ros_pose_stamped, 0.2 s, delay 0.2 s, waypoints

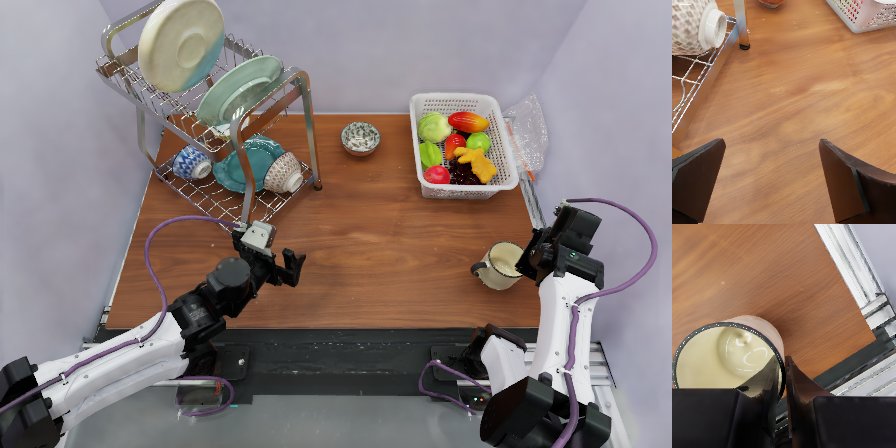R 184 -415 127, 46 -34 -82, -56 -83 3, 6. L 221 126 137, 86 -44 -27, -42 -90 13, 86. Camera -115 13 857, 49 0 -87, 0 -100 0
right_pose: {position: {x: 0.1836, y: -0.4150, z: 0.1267}, orientation: {x: 0.914, y: -0.273, z: 0.283, w: 0.103}}
right_gripper: {position: 0.0062}
left_pose: {position: {x: 0.2209, y: 0.1257, z: 0.1367}, orientation: {x: 0.785, y: -0.132, z: 0.576, w: 0.182}}
left_gripper: {position: 0.0856}

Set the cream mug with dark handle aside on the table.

right_pose: {position: {x: 0.1578, y: -0.4625, z: 0.1270}, orientation: {x: 0.911, y: -0.264, z: 0.303, w: 0.092}}
right_gripper: {position: 0.0000}
left_pose: {position: {x: 0.2209, y: 0.1257, z: 0.1368}, orientation: {x: 0.785, y: -0.132, z: 0.577, w: 0.182}}
